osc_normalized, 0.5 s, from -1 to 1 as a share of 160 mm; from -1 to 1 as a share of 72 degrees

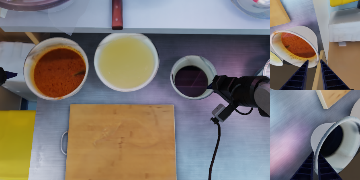R 445 -259 86, 21 38 -90, 46 77 43, 11. L 453 393 180, 25 -31 -92, 23 94 -26, 32. Camera 195 -4 973, 26 1 -97, 2 -100 0

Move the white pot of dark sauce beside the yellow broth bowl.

[0.152, 0.061, -0.108, -0.001, -0.004, -0.022, 1.00, 0.000, 0.000, 0.000, 0.000, 0.000, 0.000, 0.37]
